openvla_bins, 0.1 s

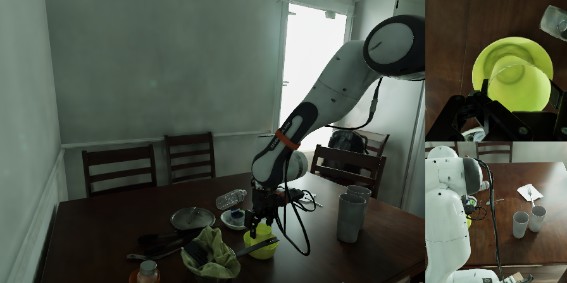R 167 320 867, -2 98 18, -79 9 -60, 76. Camera 563, 3 -98 -21

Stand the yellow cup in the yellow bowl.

128 128 128 128 128 128 255
